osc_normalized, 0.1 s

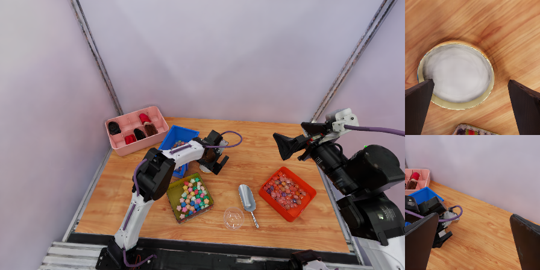R 281 -200 463, 89 45 9, 44 -89 10, 91. L 417 14 19, 34 -25 -91, -58 -82 1, 91. Camera -92 31 849, 66 3 -75, 7 -100 2

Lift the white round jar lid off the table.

[0.000, 0.000, 0.000, 0.000, 0.000, 0.000, -1.00, 0.002, -0.002, 0.000, 0.003, -0.003, 0.000, -0.99]
